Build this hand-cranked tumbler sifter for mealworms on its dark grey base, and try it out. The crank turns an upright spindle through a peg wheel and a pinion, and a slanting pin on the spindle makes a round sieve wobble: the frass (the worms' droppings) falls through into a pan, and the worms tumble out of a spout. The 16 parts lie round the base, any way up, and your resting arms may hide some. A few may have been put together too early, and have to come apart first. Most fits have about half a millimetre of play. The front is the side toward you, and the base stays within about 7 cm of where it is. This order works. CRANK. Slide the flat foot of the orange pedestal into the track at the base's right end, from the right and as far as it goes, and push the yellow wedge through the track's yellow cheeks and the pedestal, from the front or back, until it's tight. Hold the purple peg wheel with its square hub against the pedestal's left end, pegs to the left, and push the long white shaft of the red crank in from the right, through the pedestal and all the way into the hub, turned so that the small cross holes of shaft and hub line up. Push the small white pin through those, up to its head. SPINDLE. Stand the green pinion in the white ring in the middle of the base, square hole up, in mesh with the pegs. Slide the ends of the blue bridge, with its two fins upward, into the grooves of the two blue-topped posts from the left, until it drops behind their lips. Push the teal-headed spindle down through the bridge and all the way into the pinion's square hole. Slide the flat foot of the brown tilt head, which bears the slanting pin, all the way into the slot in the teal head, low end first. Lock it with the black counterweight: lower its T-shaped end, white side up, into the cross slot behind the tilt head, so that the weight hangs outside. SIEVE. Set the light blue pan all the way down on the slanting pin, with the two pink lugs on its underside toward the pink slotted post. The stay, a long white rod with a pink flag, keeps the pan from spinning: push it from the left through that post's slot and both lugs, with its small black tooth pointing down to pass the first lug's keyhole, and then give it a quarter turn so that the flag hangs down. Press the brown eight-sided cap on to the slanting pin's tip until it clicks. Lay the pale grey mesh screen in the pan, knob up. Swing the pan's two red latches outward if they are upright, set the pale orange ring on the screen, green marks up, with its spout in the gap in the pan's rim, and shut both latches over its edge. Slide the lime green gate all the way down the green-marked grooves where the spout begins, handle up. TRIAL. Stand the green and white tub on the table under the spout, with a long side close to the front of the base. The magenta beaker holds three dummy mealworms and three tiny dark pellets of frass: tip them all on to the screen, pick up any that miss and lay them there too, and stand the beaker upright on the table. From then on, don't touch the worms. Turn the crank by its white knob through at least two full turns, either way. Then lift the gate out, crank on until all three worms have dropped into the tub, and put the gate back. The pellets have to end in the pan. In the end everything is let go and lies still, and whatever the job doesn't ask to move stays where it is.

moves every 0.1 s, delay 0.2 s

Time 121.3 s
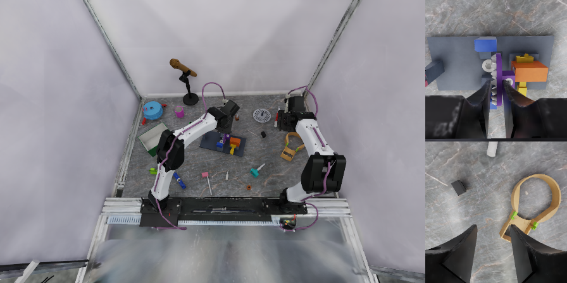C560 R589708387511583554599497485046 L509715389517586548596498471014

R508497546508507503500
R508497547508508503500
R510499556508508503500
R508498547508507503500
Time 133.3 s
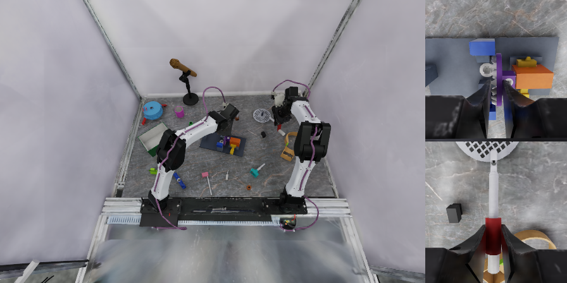C560 R586726407483591538595504532020 L510721389518585549595497470014

R474507465504470511490 L500505500
R473507467506470512490 L500505500
R472507469508470512490 L500505500
R472508467509471513490 L500505500
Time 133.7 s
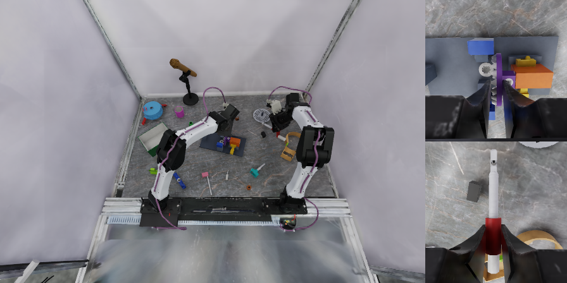C560 R579727398468589533582508556020 L510721389518585549595497470014

R471509467510471514490 L500505500
R471508467511472515490 L500505500
R470508468512473515490 L500504500
R468509468513474516490 L500503500
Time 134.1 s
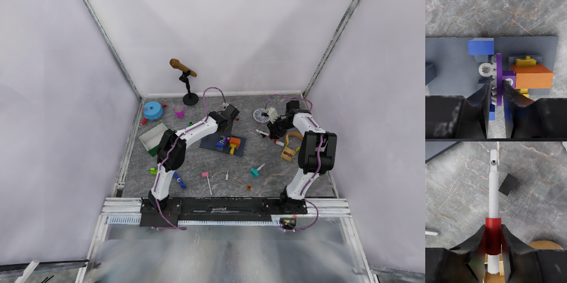C560 R572728389454584528564510576020 L510721389518585549596497470014

R466509468513475516490
R472507478510481514490
R472508482509484513490
R472508485508486512490
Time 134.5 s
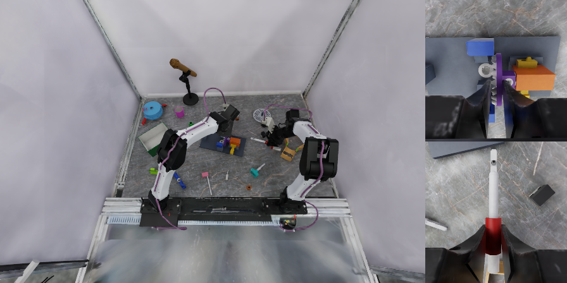C560 R565730380440577524544506590020 L510722389517586548596497471014

R474509484505489511490
R473508486503491511490
R474507490502494510490
R476507490500496510490
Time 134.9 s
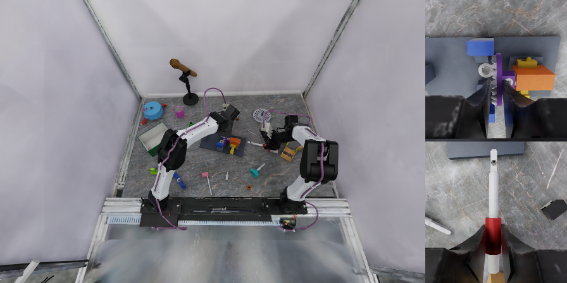C560 R561731377434572522534502594020 L510722389517586548596497471014

R479507490499497509490
R481506492498498508490
R484504495498498507490
R486503496498498507490
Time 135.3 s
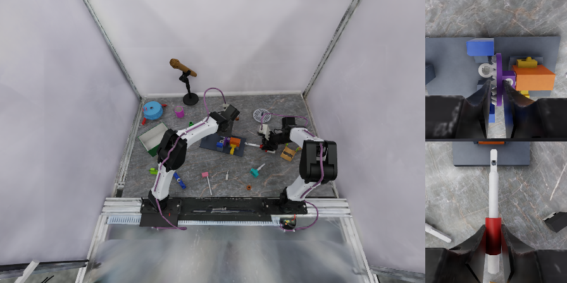C560 R557732377432570522530499595020 L510722389517586548596497471014

R489502497498499507490
R490502498499499507490
R490502498498499507490
R490502497498499507490
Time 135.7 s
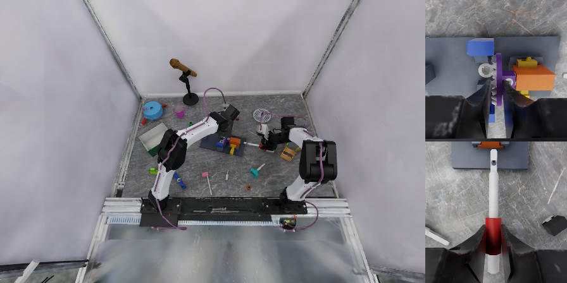C560 R556732378432569523529497596020 L510722389517586548596497471014

R490502496498499507490
R490503496498499507490
R490503496498499507490
R491503496497499507490
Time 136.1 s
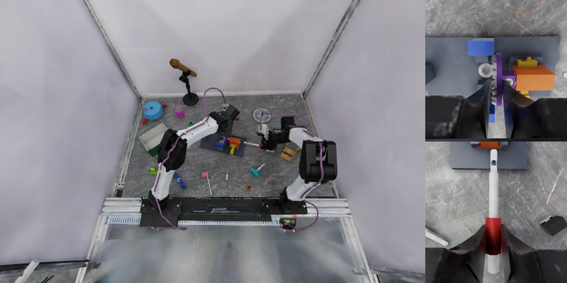C560 R556732378432569523529497596020 L510722389517586548596497471014

R493505494496499505490
R495506494496500503490
R498506494496500502490
R499504495
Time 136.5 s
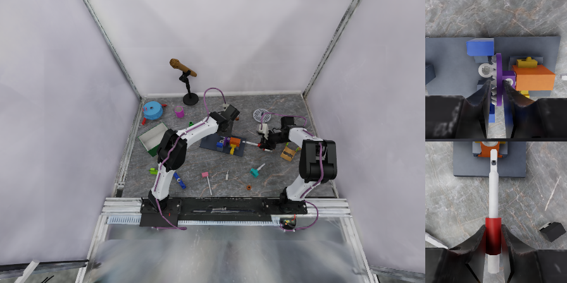C560 R554731379428565523528498596020 L510722389517586548596497471014

R500503497
R501502497
R501501498
R501501498
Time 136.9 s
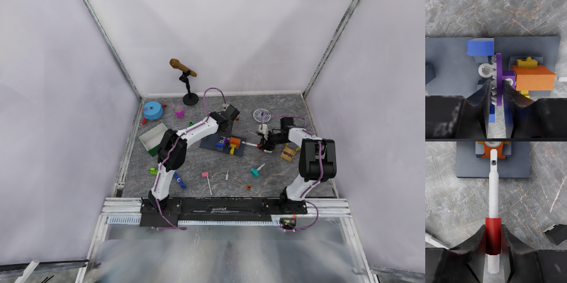C560 R553732378427565521528500596020 L510722389517586548596497471014

R501501498
R501501498
hold
hold
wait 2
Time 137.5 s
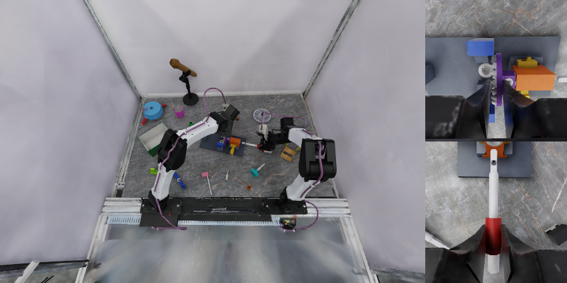C560 R553732377427565521528501596020 L510722389517586548596497471014

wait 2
R498501502501501498490 L500496500
R496502502 L501494501
R494502504501501497490 L502492501
R495499506502501498490 L502494501
R497497507502501498490 L501498501
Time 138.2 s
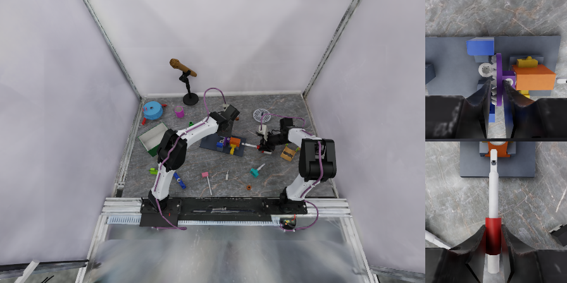C560 R553733376427565520528503596020 L510722388517586548596498471014

R499497507 L500503500
R500497507 L500503500
R500497507503501499490 L500503500
R500497507503501499490 L500503500
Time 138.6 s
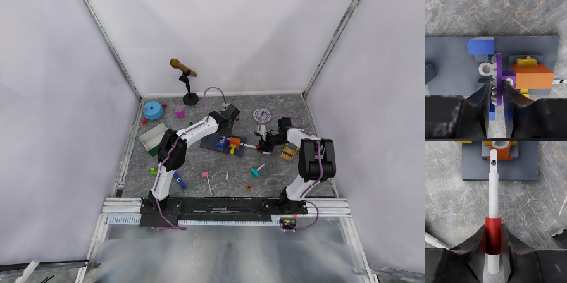C560 R551733376427565519528504596020 L510722388517586548596498471014

R500497507503501499490 L500503500
R500497506503501499490 L500502500
R500497505
R501498503
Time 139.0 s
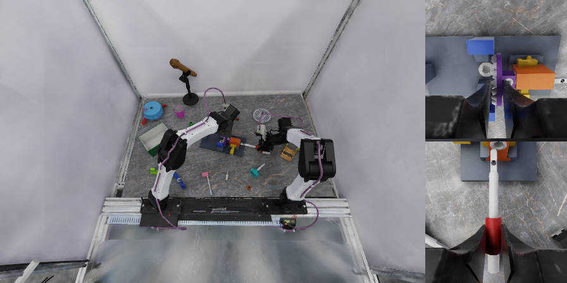C560 R551733377427565520529503596020 L510722388517586548596498471014

R501498502
R501498501
R500498500
R500498500
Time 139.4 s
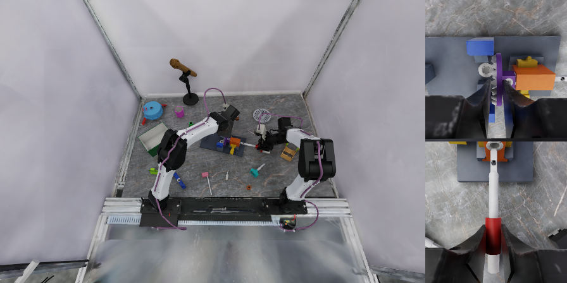C560 R551733378427565521529502596020 L510723388517586548596498471014

R500498500
hold
hold
hold
hold
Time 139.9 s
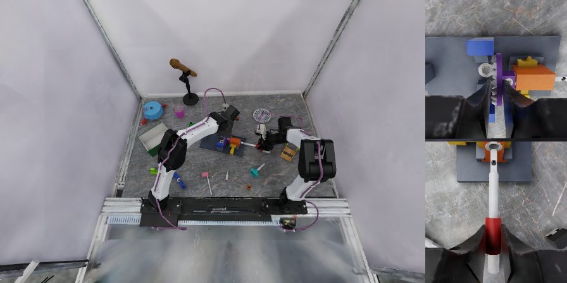C560 R551733378427565522529501596020 L510723388517586548596498471014

R499498501
R498496503
R498495504500499501490
R498497502
R499499500500499500490
R499500500
hold
hold
hold
hold
R498499500
R498499501
R498499501
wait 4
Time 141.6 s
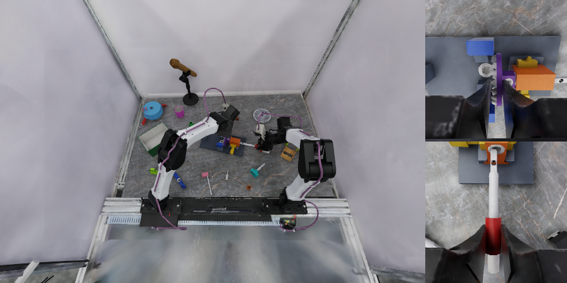C560 R550733377427565521528501596020 L510723388517586548596498471014

hold
R499499502
R497499502
R496499503
R495499503
R495499503
R495499503
R496499502
R496500501
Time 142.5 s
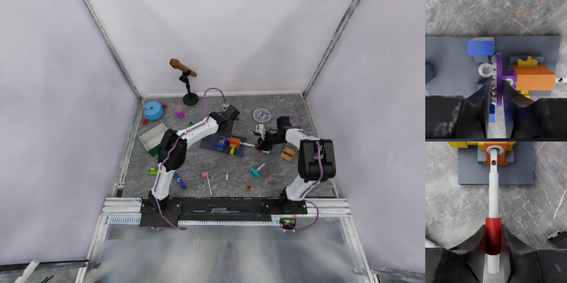C560 R550733378428566521529501596020 L510723388517586548596498471014

R497500501
R497500501
R497500501
R498500500
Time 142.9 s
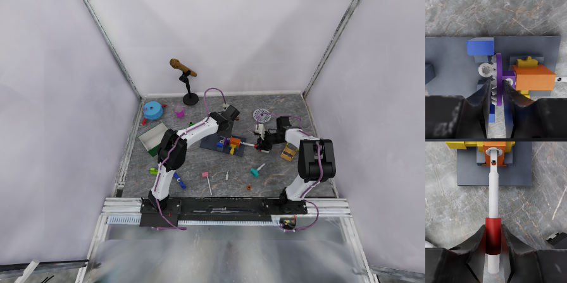C560 R550733378428566522529500596020 L510723388517586548596498471014

hold
hold
hold
R498501500
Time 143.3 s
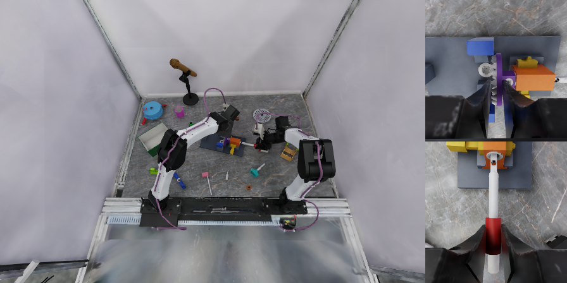C560 R549732378427565521528500596020 L510723388517586548596498471014

R495500501
R493500502500500500490
R491500503
R490500503
R491500503
R490501503
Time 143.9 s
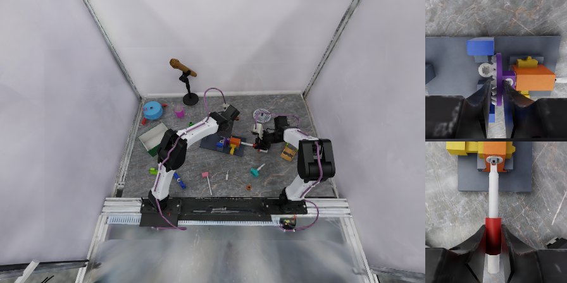C560 R547732379428566521528500596020 L510723388517586548596498471014

R490501503
R490501503
R490501503
R490501503
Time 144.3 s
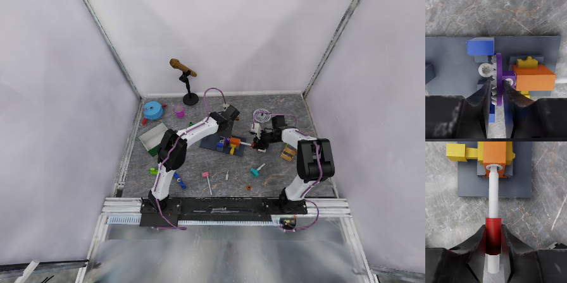C560 R545732379428566522529500596020 L510723388517586548596498471014

R490501503
R490501504
R489501503
R489501503
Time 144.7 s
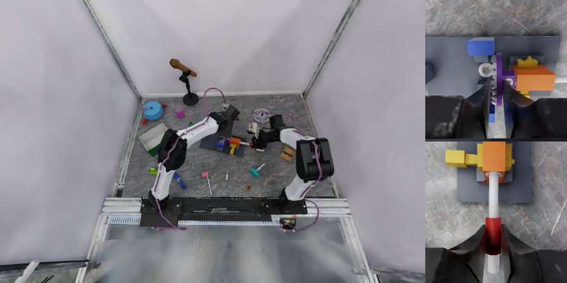C560 R543732380428566522529500596020 L510723388517586548596498471014

R489501503
R489501503
R490501503
R490501503
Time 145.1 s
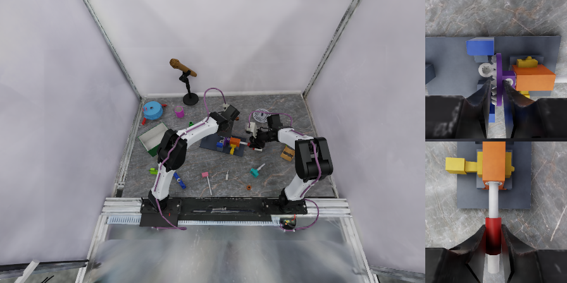C560 R540732381428566522528500596020 L510723388517586548596498471014

R490501503
R490501503
R490501503
R489501503
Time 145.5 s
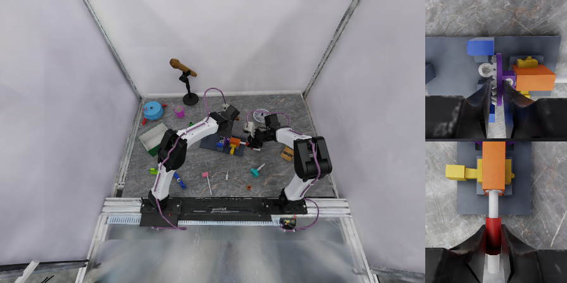C560 R538732382428566522528500596020 L510723388517586548596498471014

R490501503
R490501503
R489501503
R489501503
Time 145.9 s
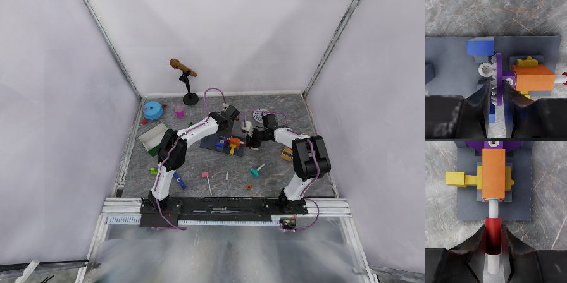C560 R535732382428566522529500596020 L510723388517586548596498471014

R489501503
R489501503
R490501503499500501490
R489501504
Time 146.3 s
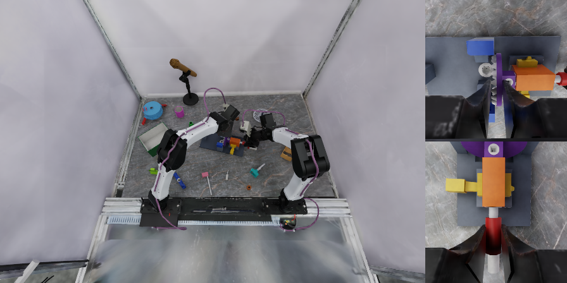C560 R533732383428566522529500596020 L510722388517586548596498471014

R489501504
R490501503
R492501502
R495502502
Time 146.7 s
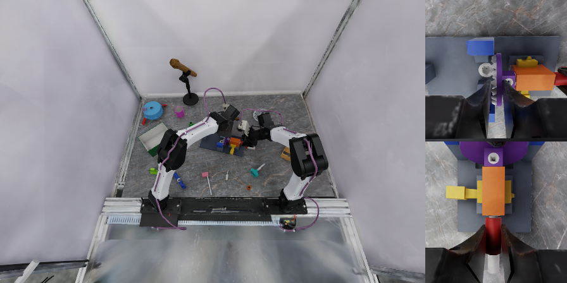C560 R530732384428566521529501596020 L510722388517586548596498471014

R495501502
R495501502
R495501502
R495501502
R496501502
R500500500500500500490
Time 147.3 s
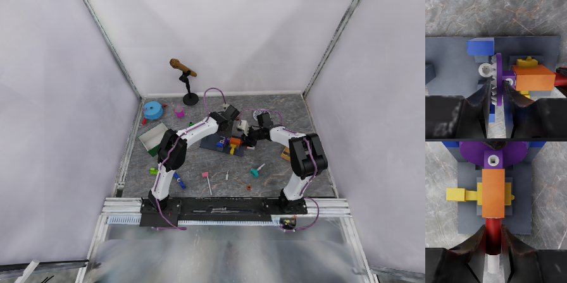C560 R530732384428566521529502596020 L510722389517586549596498471014

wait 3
R502500501 L499500502
R504500502500501499490 L497500503501499500490
R504500502 L497500503
R504500502 L497500503
R501500501 L499500501
R499500499500500500490 L500499499500500500490
R499500500500500500515 L500500499500500500514
R499500500500500500515 L500499500500500500514
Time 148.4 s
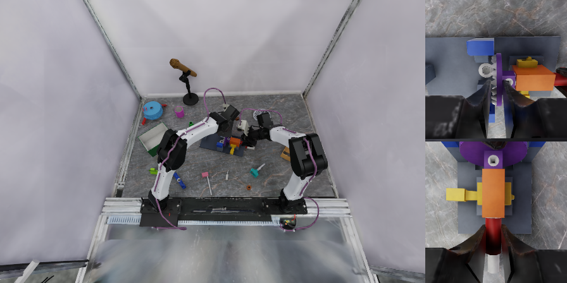C560 R530732384428566521529502596020 L510722389517586549596498471014

R499500500500500500514 L500499500500500500513
hold
R503500502
R503500502
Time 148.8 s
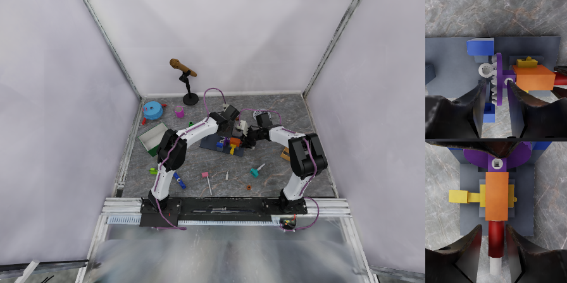C560 R529732383428566520529502596033 L510722389517586549596498471027

R503500502
R502500502
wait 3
R506495501 L499494498
R511490501502500500500 L498488497501500500500
R516486499 L493486491500500501500
R519482496 L489485486
R519475491503497499500 L480481484499501502500
R518470489504496498500 L472480482499502502500
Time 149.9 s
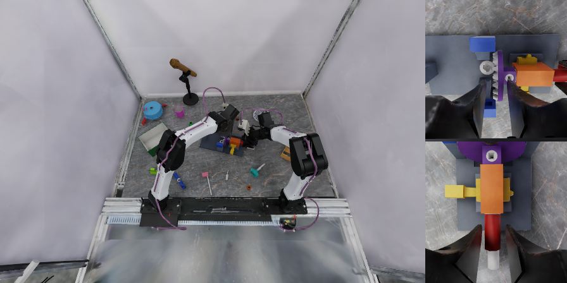C560 R532732384429567521531503595033 L509719388517585549596497471027

R510472485504492496500 L465479483
R504479481504490494500 L460480484500502501500
R500488480503490493500 L464485489500502500500
R497495478502489491500 L461489491501501500500
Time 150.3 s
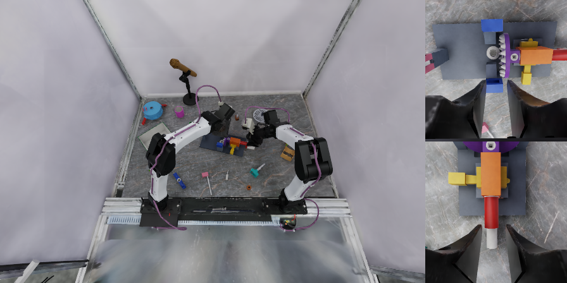C560 R537726382430568521529500596033 L503710382519585550595496469027

R493497478503487489500 L461492491501502500500
R491498478504487489500 L460495490
R491498480505486488500 L459493491502502500500
R492498480506486487500 L460492492503501499500
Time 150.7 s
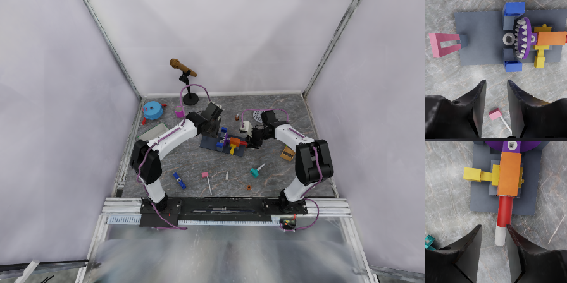C560 R535726377433573515520499598033 L491704377521584551595496469027

R492499480506485487500 L458494489
R496497486506489490500 L473498495
R497497487506489490500 L473500494501501501500
R497497488507489490500 L470505490
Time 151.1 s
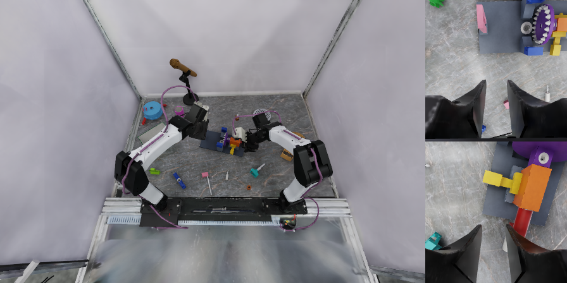C560 R530728371439579507506495600033 L477698374522581554595495469027

R494497484507486489500 L461508484499501502500
R495496486506488491500 L467504489
R497497487506488490500 L467501489501500501500
R497498487506487490500 L468502488500500502500
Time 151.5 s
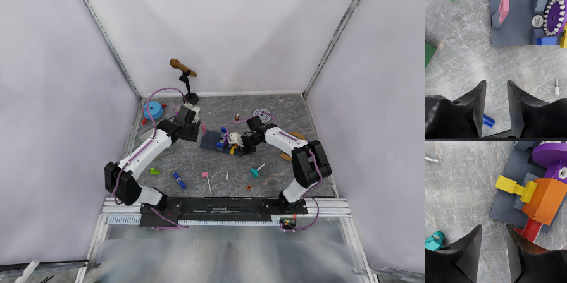C560 R527729368445583504495492600033 L467696370522580556595495470027

R495499484506485488500 L461506485499499502500
R495501482506483488500 L458504482500497502500
R496502482506483487500 L458502481501497502500
R498503483506484487500 L461503480501498502500
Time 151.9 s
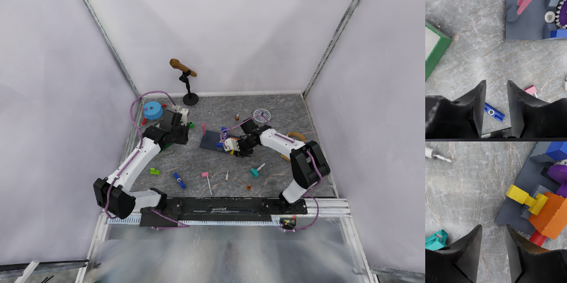C560 R524730364452588501482489598033 L456693366521577561596496472027

R498503483506483487500 L462503479500497502500
R498503484507483487500 L463505478500497503500
R499503485506483487500 L467506480499497503500
R498504484507481486500 L469505479499497503500
